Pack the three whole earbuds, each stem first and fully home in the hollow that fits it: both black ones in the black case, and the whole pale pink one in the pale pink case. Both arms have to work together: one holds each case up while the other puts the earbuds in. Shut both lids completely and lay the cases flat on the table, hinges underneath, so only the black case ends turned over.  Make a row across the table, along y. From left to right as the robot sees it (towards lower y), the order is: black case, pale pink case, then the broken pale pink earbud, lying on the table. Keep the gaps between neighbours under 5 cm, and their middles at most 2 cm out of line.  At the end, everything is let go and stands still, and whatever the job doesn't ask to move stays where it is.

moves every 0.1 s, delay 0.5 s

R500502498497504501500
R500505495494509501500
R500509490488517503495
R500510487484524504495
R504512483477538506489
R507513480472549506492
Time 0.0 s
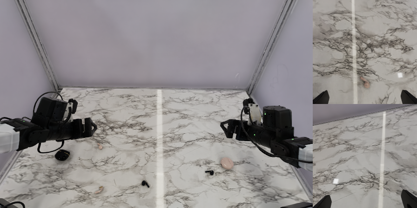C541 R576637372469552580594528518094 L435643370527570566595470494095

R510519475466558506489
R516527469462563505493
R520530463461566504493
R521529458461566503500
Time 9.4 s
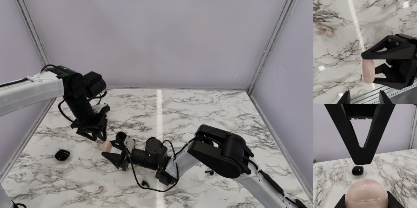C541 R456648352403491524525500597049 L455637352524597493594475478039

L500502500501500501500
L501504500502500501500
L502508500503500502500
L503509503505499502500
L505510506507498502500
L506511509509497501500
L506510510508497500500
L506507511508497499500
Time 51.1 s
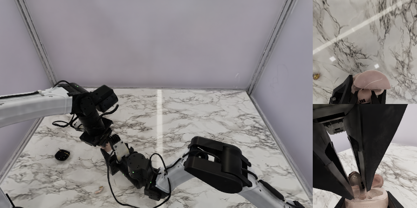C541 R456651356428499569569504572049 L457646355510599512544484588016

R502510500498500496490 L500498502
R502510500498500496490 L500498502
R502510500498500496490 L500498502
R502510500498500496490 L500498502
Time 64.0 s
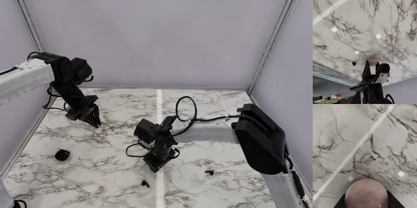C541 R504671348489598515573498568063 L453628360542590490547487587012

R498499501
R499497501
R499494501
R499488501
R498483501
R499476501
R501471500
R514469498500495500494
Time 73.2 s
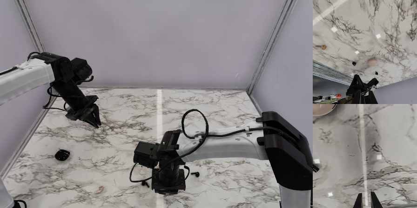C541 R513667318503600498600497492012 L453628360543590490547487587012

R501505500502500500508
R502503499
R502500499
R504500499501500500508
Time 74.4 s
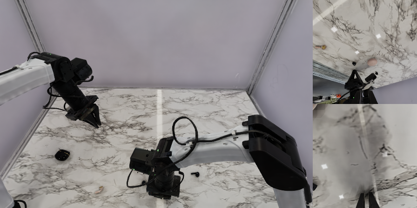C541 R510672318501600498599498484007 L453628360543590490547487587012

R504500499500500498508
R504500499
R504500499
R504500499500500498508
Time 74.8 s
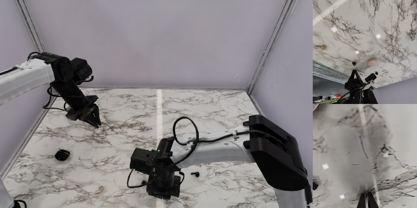C541 R510672318500600499599500483004 L453628360543590490547487587012

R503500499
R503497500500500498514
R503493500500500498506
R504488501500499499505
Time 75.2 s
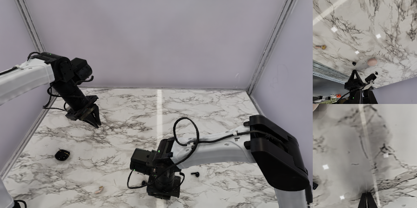C541 R510672318500600499599500483003 L453628360543590490547487587012

R501483504500497501500
R506477511500489503511
R511471518501480505508
R518471524501468507510
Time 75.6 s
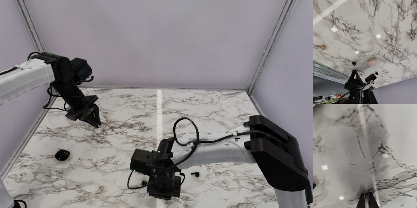C541 R512672318503600499599497483013 L453628360543590490547487587012

R525472531501461508505
R531477536500449508509
R534481539500439507506
R536484540500431507507
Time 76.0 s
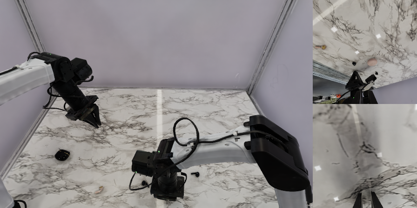C541 R516671317509600498599491490018 L453628360543590490547487587012

R535485541501427508500
R529485537502433509500
R522485534503440509500
R513486530504451509500
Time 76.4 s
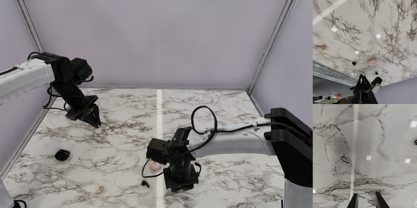C541 R528667324508600496596493527028 L453628360543590490547487587012

R505487526504461509500
R498488521505474508500
R494489518505483508500
R491489516506491508500
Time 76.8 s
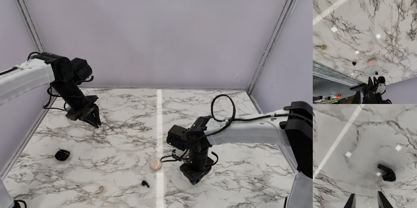C541 R542666332508599494566499575030 L453628360543590490547487587012

R490488515506495508500
R490488516506497508500
R489488516506498508500
R490489514506499507500
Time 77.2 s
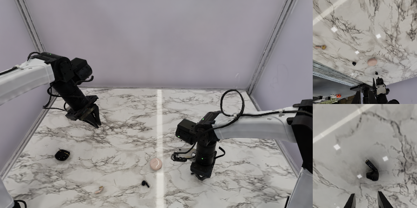C541 R546666335508600494542502591030 L453628360543590490547487587012

R491492511504500505500
R493495507502500503500
R495497505
R496498503
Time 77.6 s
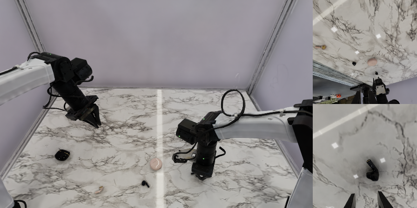C541 R546665336506600496538502593030 L453628360543590490547487587012

hold
hold
R501502498
R501502498
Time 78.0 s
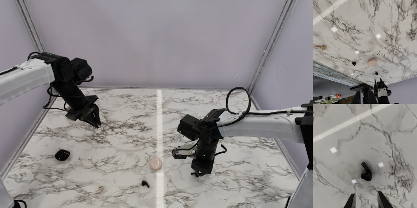C541 R544663338502600499537500593030 L453628360543590490547487587012

R501502498
R501502498
R501502498
R501502499
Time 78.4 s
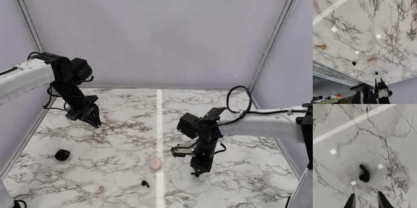C541 R543662339501600500537500593030 L453628360543590490547487587012

R501502499
R500502499
R500505499500498499500
R500508499500496499500
R500512498500493500500
R500516497500491500500
R501522496500490500500
R502527494500490499500
R502526495500492499500
R501522496500495500500
R500515498500497500500
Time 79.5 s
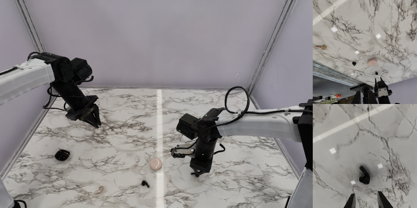C541 R543664339501600500535500594030 L453628360543590490547487587012

R500511498
R501508497
R502507496
R503506495500498500495
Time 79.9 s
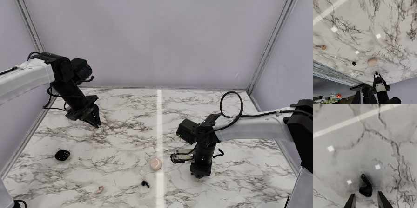C541 R544670338502600499529500596030 L453628360543590490547487587012

R503506495499498499495
R504505494499498499495
R504504494499498499495
R504504495499498499495
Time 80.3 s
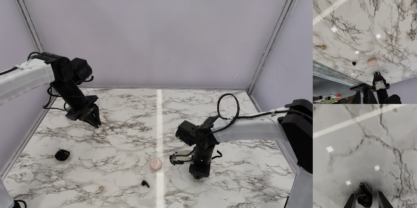C541 R543672339501600500529500596030 L453628360543590490547487587012

R504504495499499499495
R504504495499499499495
R504504495499499499495
R504504495499499499495
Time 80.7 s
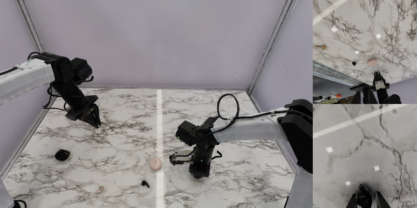C541 R543672339501600500528500596024 L453628360543590490547487587012

R504504495499499499495
R504504495499499498495
R504504495499500498495
R504504495499500498508
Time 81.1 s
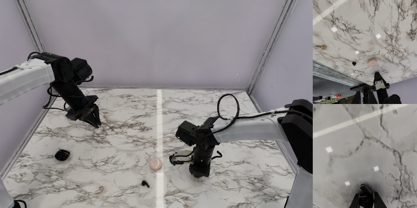C541 R543672339501600500528500596018 L453628360543590490547487587012

R504504495
R504504495
R504504495
R504504495
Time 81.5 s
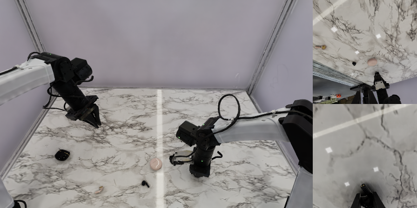C541 R543672339500600501527499596017 L453628360543590490547487587012

R504504495
R504504495
R504504495
R504504495
R504504495
R504504495
R504504495
R504504495
R504501495
R504499495
R501491493
R498483493499502498500
R490476488499511499500
R481469486499520499500
R468468484501537501500
R460470481502551502500
R458478477502563501500
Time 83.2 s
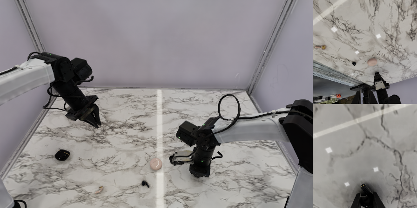C541 R543672338501600500527500596017 L453628360543590490547487587012

R458484474500571500500
R457489475499576499500
R458490475499579499500
R462492478500572500500
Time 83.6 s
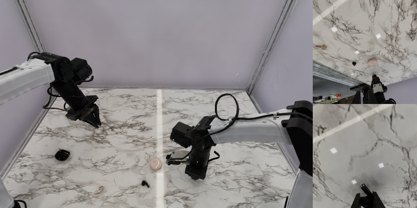C541 R536666333502600500546499589017 L453628360543590490547487587012

R466494480500564500500
R472500483500551500500
R476506487500541500500
R482511491500527500500
